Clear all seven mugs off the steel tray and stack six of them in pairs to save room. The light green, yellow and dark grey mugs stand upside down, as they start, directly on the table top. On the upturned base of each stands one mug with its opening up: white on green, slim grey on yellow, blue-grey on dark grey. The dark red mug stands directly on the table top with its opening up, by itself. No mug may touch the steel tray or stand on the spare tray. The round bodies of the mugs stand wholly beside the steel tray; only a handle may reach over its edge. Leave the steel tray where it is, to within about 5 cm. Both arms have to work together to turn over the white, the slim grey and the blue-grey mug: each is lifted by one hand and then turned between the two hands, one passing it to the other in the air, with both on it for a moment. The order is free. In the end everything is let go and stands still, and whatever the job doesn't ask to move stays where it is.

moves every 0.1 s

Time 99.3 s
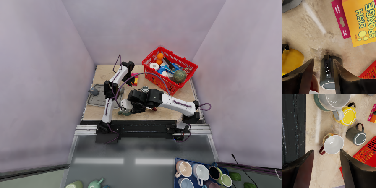C561 R496671319457588519485472595052 L477720397496600503551499586037

L454481506500518500500
L451478506501517500500
L451478506502517500500
L451477504503517500500
L451476503503516501500
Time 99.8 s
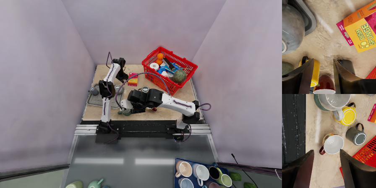C561 R496671319457588519485472595052 L460716400499600504565497576037

L450476502504516501500
L451476502504515501500
L452483500503514501500
L457489499501513501500
L463494498500511501500
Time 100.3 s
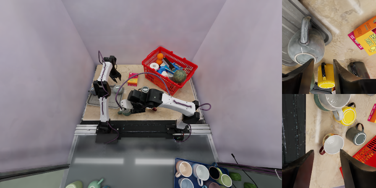C561 R496671319457588519485472595052 L443712402501600506576496565037

L470496498500510501500
L475499498499508501500
L482501497499506501500
L485505498498505502500
L487509497497504502500
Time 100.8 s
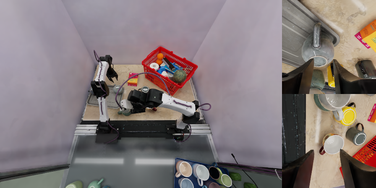C561 R496671319457588519485472595052 L437711402501600507581495558037

L488512498496504502500
L487514498496503502500
L486516498495503502500
L486516497495503502500
L488513497496502502500
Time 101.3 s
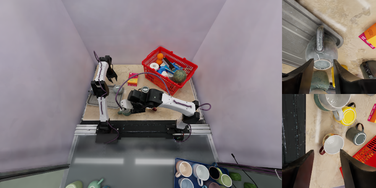C561 R496671319457588519485472595052 L435713402501600505584496555037

L490510497497501502500
L491508498497500502500
L492508498497499502500
L492508498497499502500
L492508498497499502500
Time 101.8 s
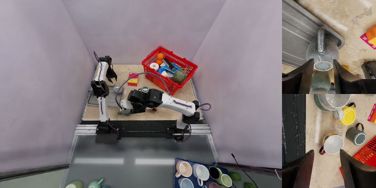C561 R496671319457588519485472595052 L434714402501600504584497554037

L493507498498499502500
L495504498
L497502498
L498502497
L499502497
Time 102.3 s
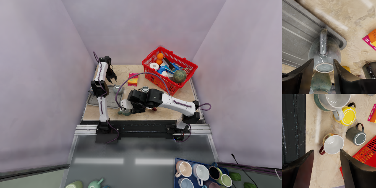C561 R496671319457588519485472595052 L433715401501600503584498554037

L499501498
hold
L500497501
L500497502
L501496502
L501496502
L501496501
L504506503501498500500
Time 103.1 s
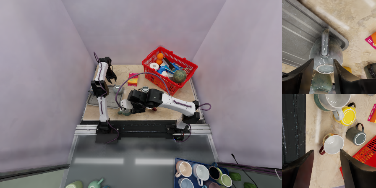C561 R496671319457588519485472595052 L432717401500600501584499554037

L508516504501496500500
L509524502500496500500
L508525501500496500500
L507513503503497500500
L506508504504498500500
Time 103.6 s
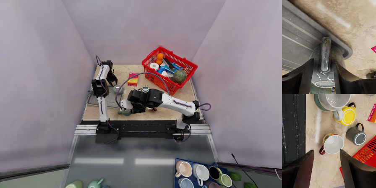C561 R496671319457588519485472595052 L433727399500600497583502556037

L506505504504499500500
L506504503504499500500
L506504502
L505504500
L504503502502499500500
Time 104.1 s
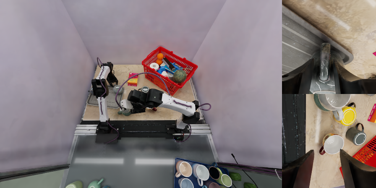C561 R496671319457588519485472595052 L433731399500600498583501556037

L503502501
L502503501500499500500
L502504499
L502503499
L502502499
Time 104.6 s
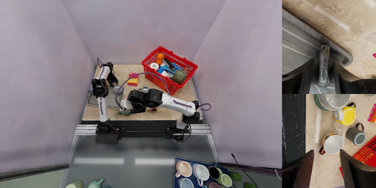C561 R496671319457588519485472595052 L433732400500600499583500556037

L502502499
L502502498
L503502498
L502502498
L502502498
L502502498
L502502499
hold
